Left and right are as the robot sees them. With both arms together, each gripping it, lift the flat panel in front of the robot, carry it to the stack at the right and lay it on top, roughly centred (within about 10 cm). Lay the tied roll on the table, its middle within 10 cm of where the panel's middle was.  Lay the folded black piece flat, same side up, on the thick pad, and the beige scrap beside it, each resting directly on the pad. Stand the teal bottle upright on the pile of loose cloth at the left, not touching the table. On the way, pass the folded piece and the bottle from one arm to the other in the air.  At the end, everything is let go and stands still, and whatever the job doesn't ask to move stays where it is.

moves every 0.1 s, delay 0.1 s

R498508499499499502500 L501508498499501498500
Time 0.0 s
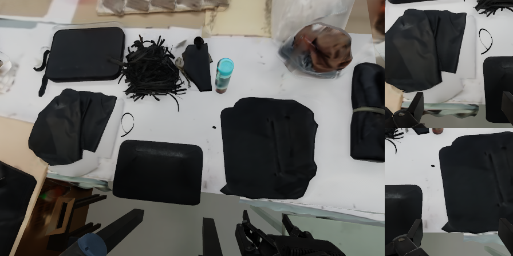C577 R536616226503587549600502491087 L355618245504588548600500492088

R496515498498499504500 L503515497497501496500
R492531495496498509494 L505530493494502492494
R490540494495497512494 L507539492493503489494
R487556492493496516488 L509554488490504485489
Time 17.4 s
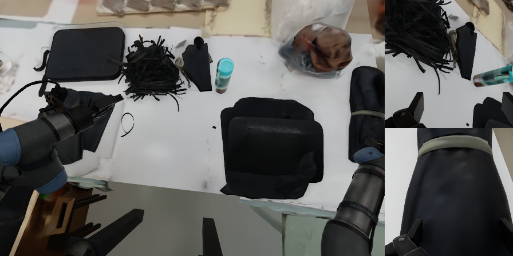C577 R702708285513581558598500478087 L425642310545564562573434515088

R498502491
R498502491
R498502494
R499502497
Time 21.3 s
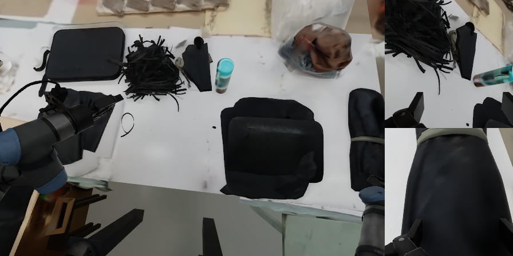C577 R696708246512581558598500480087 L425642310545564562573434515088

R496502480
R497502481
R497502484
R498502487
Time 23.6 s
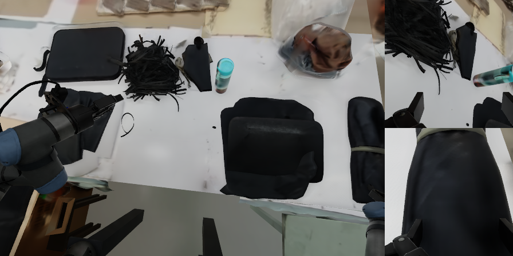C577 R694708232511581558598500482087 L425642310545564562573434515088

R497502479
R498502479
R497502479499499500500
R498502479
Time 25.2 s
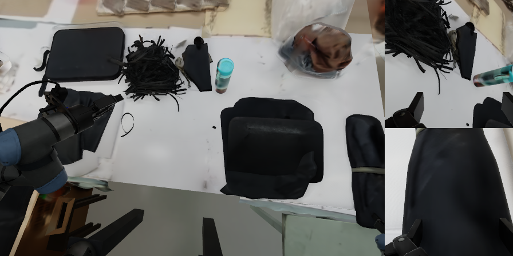C577 R692708203508580559599500487087 L425642310545564562573434515088

R497504479499499500500
R497504479
R497504479
R497504479
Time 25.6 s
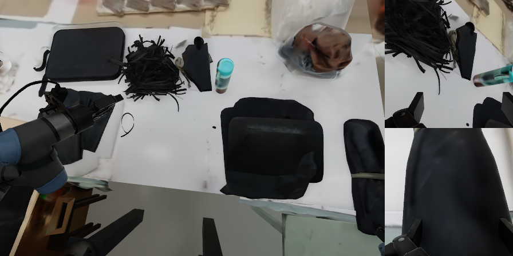C577 R691708196508581559599499488087 L425642310545564562573434515088

R498504484
R498503487500499501500
R498502493
R499501496
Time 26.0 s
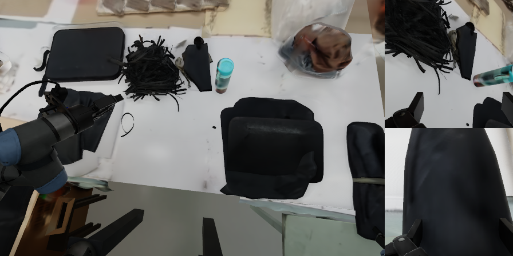C577 R691709191507581559599500488087 L425642310545564562573434515088

hold
hold
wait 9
R499502495
R499502490
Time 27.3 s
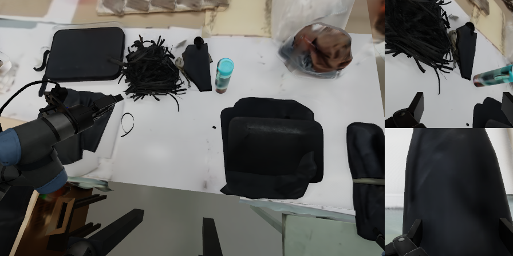C577 R691709190506581559599500489087 L425642310545564562573434515088

R498502484
R498501481
R498502480
R498502479
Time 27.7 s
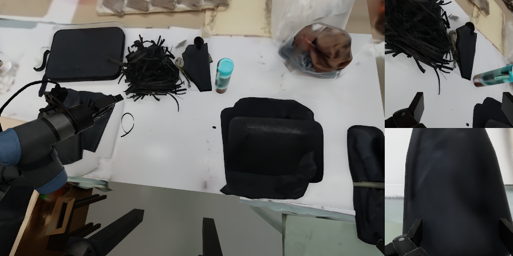C577 R690709185506581559599500489087 L425642310545564562573434515088

R497502480
R497502479499499500500
R497502479
R498502479
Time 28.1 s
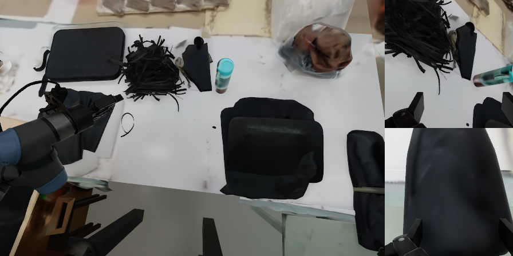C577 R690709178506581559599500490087 L425642310545564562573434515088

R498502479
R497502479
R497502479
R497502479
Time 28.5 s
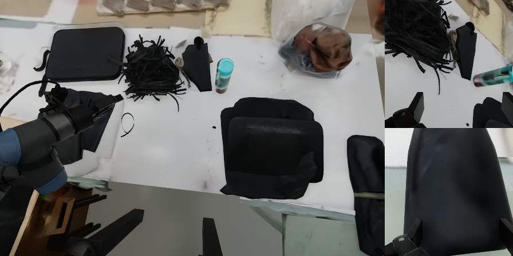C577 R690709171506581559599500490087 L425642310545564562573434515088

R498502479500499501500
R497502479
R498502479
R498502480
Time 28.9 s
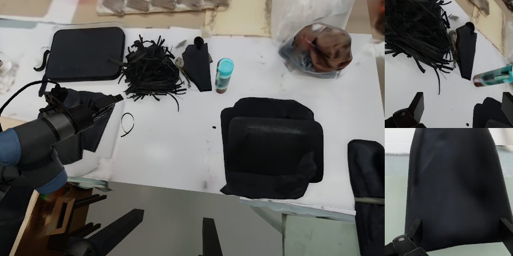C577 R689709164505581559600500491087 L425642310545564562573434515088

R498501479
R498500480
R499499480
R499498481500499499500
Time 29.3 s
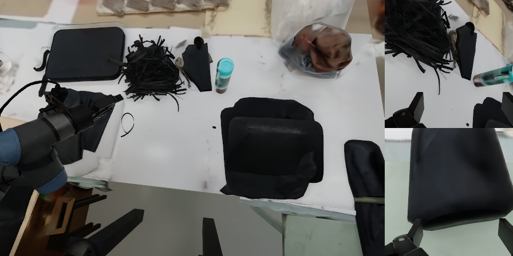C577 R688710156505581559600501491087 L425642310545564562573434515088

R499498481
R499498481
R499498481
R500497482
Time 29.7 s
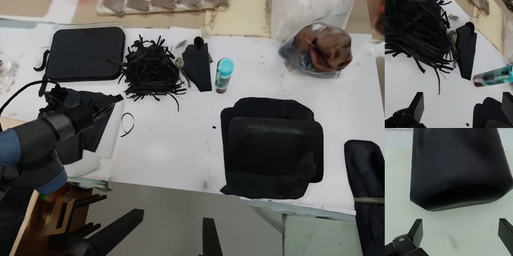C577 R688711150505581558600500492087 L425642310545564562573434515088

R500497486
R500497489
R500498495
R501498498
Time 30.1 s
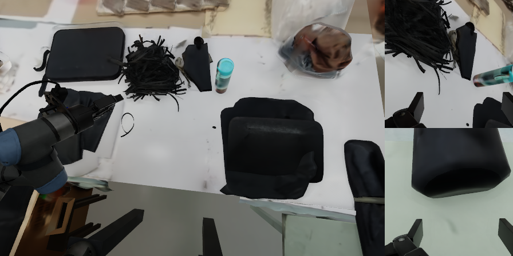C577 R687710144505581559600500492087 L425642310545564562573434515088

R501498501
R501498501
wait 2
R500491503
R500483505
R501477518500499500500
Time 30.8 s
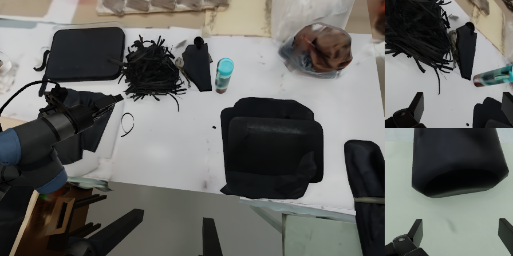C577 R687708144505581559600500492087 L425642310545564562573434515088

R501477528499498500500
R502485543498497500500
R503493548498498500500
R504500552498498500500
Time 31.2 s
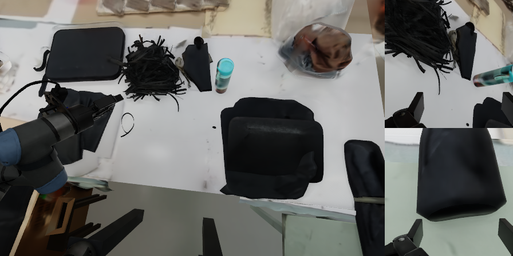C577 R688701155504582558600500494087 L425642310545564562573434515088

R504501551498498500500
R504502552497497501500
R504502552498497501500
R504502552498498501500
